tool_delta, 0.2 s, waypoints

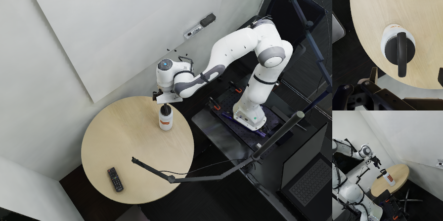R -2 1249 702, 0 100 -1, -99 0 -15, 87. Camera 1582, 0 89 46, 100 0 0

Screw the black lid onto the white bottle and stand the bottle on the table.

done
